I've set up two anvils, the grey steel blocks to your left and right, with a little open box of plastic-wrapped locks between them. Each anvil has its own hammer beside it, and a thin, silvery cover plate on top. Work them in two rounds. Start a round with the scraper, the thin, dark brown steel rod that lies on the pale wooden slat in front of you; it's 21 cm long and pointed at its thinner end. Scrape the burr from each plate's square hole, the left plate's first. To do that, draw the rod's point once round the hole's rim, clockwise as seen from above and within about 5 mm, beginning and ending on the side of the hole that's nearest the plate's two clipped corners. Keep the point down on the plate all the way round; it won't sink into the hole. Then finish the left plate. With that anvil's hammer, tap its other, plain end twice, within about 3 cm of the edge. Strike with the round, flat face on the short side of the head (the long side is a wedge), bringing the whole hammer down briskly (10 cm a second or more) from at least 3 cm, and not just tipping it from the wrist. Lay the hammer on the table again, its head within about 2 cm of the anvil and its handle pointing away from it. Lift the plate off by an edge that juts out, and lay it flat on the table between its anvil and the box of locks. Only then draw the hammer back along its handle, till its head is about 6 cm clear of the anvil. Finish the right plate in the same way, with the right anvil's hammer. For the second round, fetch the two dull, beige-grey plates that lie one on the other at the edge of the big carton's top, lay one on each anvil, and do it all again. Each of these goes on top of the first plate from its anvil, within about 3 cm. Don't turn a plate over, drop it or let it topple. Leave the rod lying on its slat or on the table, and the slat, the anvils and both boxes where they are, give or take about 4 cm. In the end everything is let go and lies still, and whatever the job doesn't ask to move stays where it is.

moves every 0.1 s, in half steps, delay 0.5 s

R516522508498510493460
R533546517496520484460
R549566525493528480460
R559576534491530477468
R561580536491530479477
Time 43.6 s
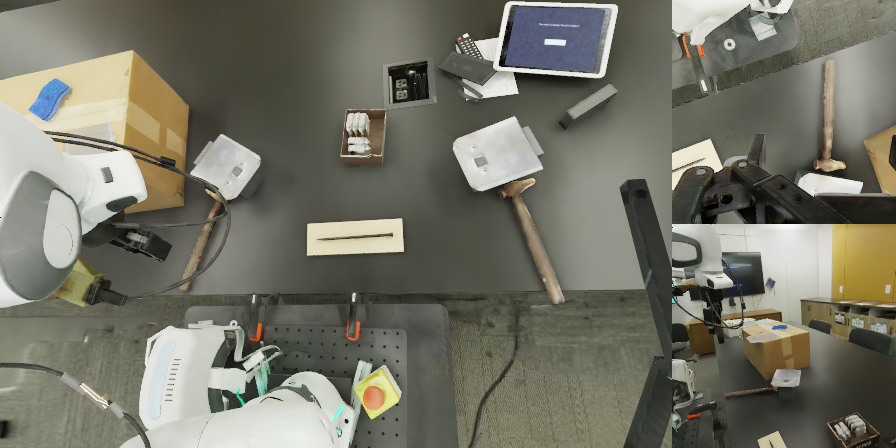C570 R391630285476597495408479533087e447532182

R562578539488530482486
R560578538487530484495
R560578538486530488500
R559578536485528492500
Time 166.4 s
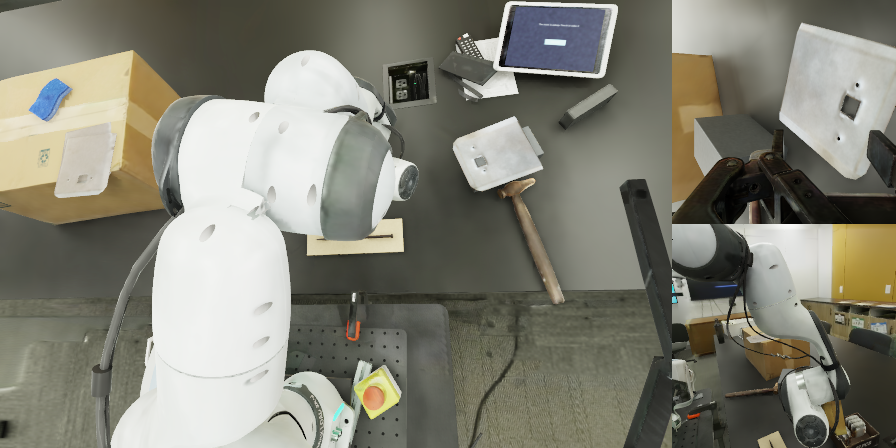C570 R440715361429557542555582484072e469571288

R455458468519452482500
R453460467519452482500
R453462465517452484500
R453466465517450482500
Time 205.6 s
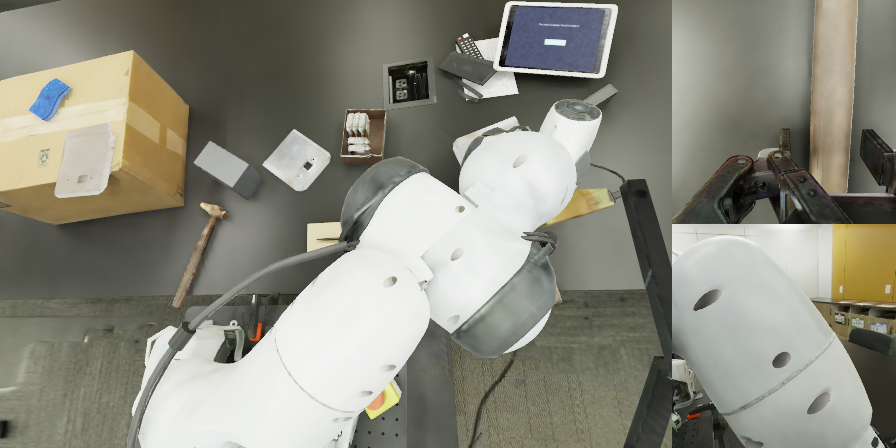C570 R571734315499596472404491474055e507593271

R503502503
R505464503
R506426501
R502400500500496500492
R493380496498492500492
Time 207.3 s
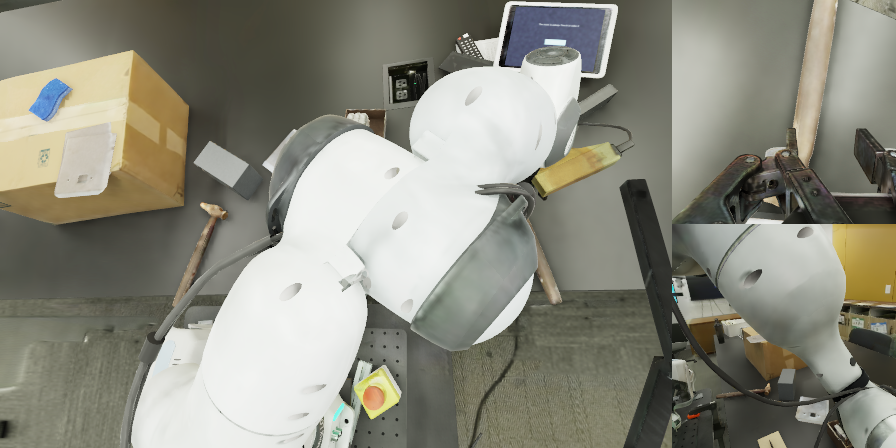C570 R564703320520592466409505459046e491567273

R404450496519482457500
R403460500525482459500
R404474504530482462500
R407486507533482467500
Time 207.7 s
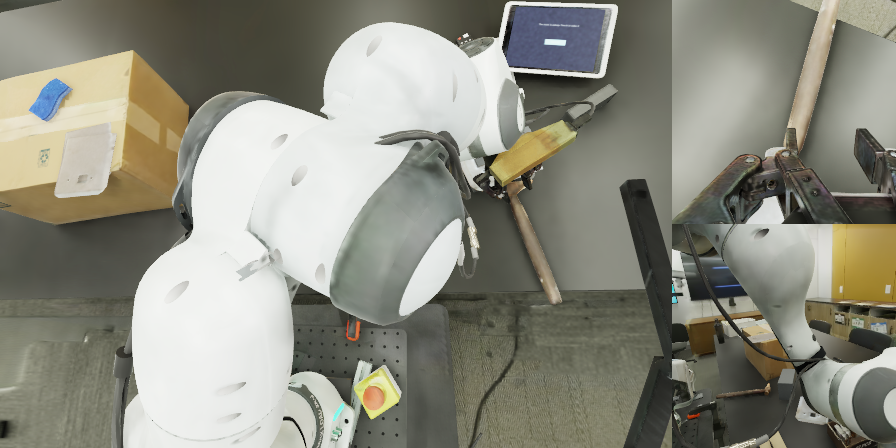C570 R554694323544583467417524451046e477558276

R417500512538484471500
R426510514540484473500
R439522520544486474500
R449534522543488476500
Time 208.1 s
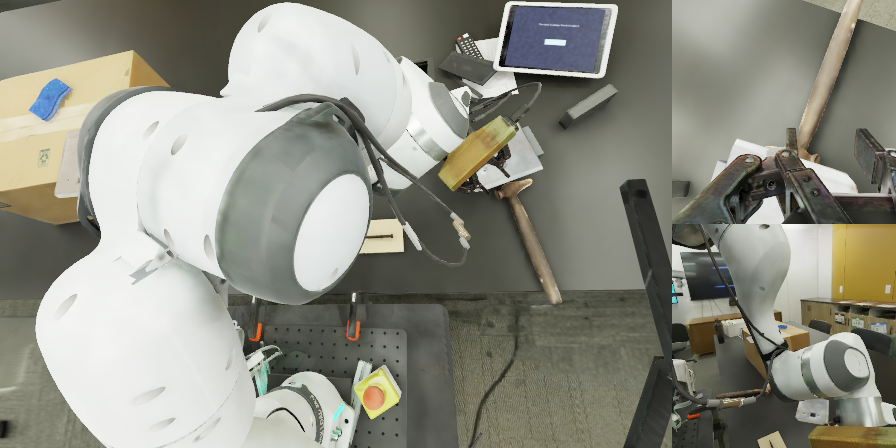C570 R544690327564574478429545447046e465553276

R460544527545490476500
R470548527543492476500
R483536518532496481500
R488532522531496483500
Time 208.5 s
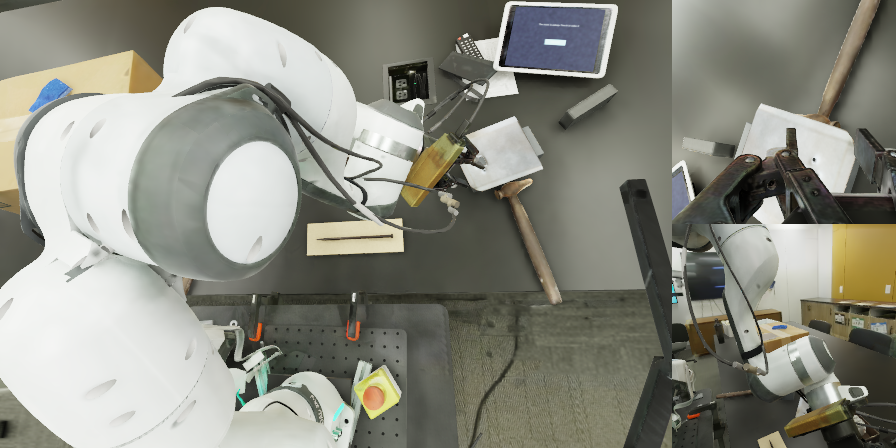C570 R533690333578563500445569453046e453553279

R490528522531496485500
R490526522529494485500
R488524514521494489500
R487522511519496490500
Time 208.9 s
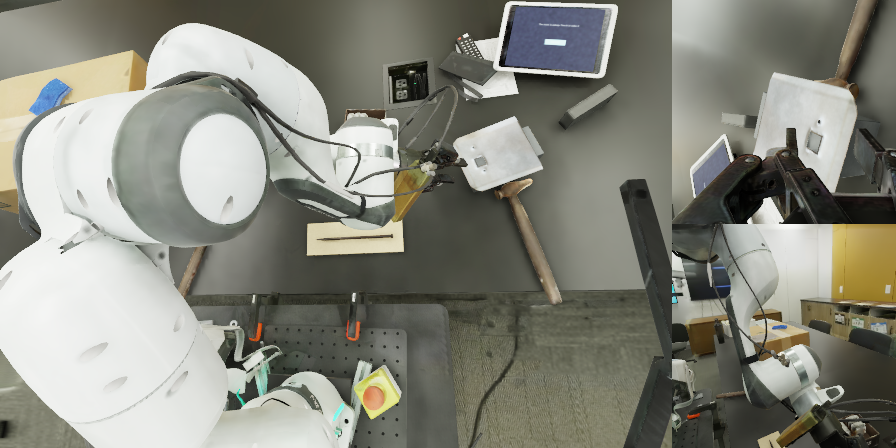C570 R529696337583554513453581465046e447558283

R486518507519496490500
R486516507519496490500
R486518507519494490500
R484518506519494490500
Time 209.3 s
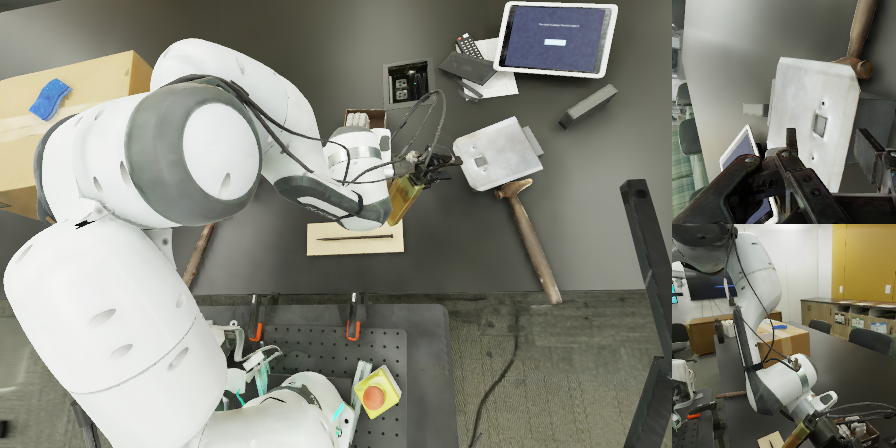C570 R528699341587545521460589477046e443565287

R486518505517494492500
R487514501512494495500
R490508498507494498500
R493504496504496499500
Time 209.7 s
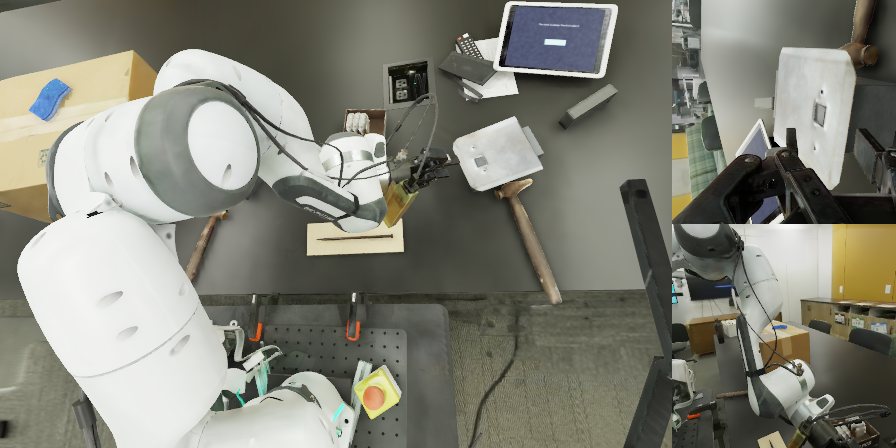C570 R527701343589539524464592484046e441569290

R493502494
R494500492
R494502490
R495502488
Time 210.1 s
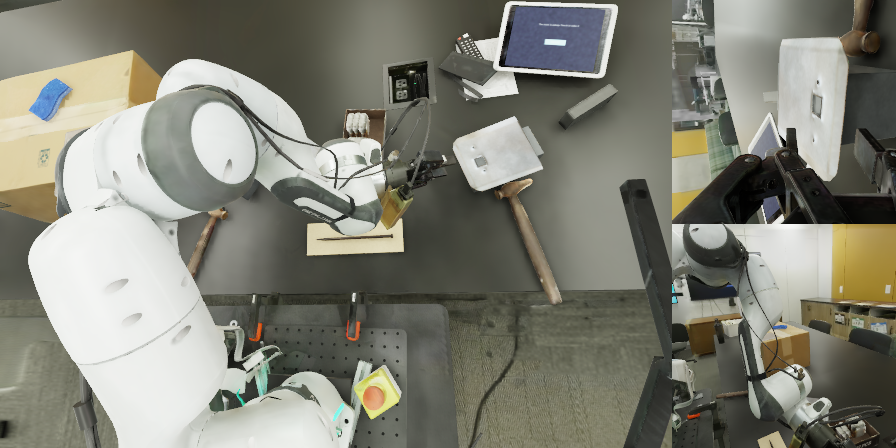C570 R526703344590535527467594488046e439572291

R497500489
R498498493
R499496496
R498496500
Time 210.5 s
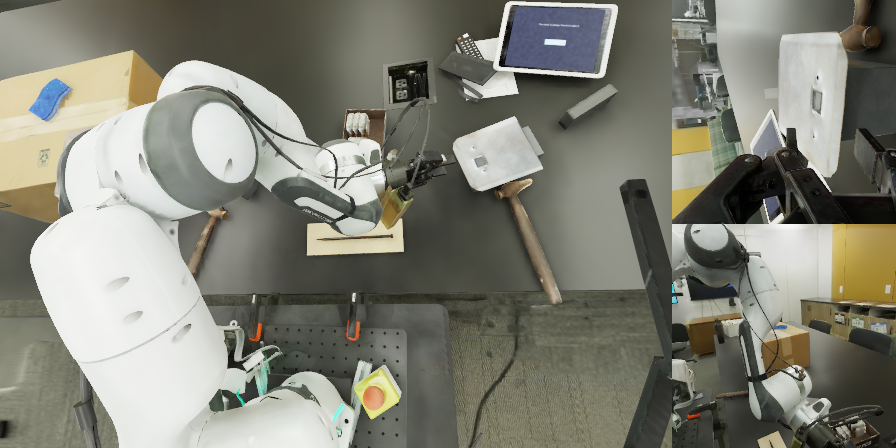C570 R526703345590534528467594489046e439573291

R498496500
R498496500
R498496500
R498496500
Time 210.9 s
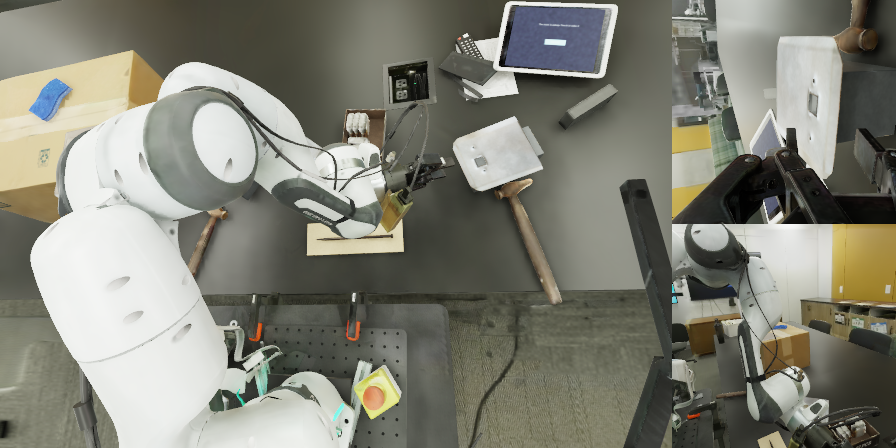C570 R526704344589534529467594489046e439572291

R498496500
R498496500
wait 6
R511514505503500486492
R521528507509500471492
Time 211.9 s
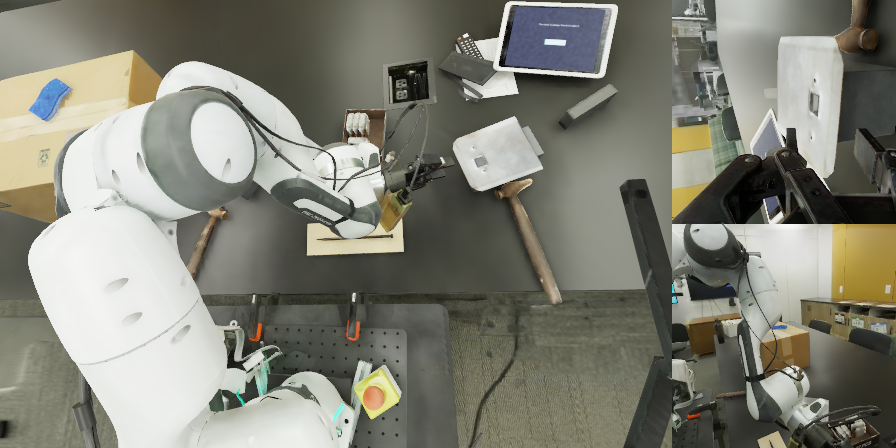C570 R525703344589534529467594489046e439572291

R531546510512500462494
R538566514515500456500
R545566520514500462500
R549562525512500468500
R549546527510500478500
R547532525506502485500
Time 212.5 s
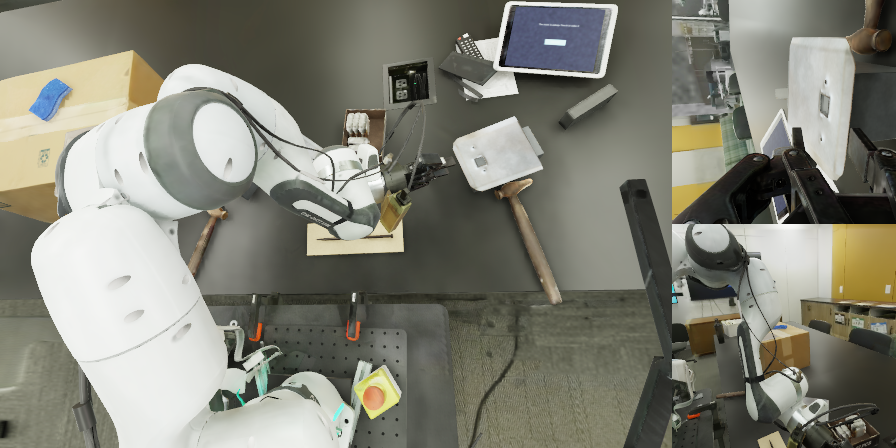C570 R528703343593522530479598493038e437579293

R544524522504502491500
R542520515503504495500
R534518511503504497500
R531520506
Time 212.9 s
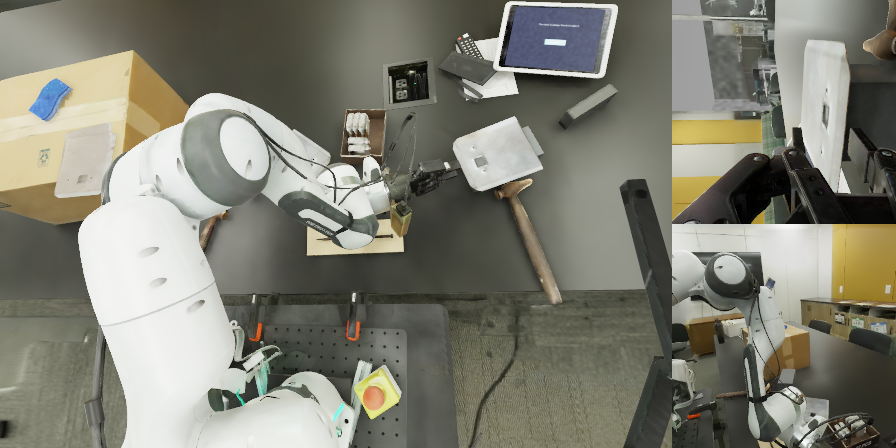C570 R532708345595507531493600497038e436591296

R524520504
R520520503
R516520502500502498462
R514520502500502498462
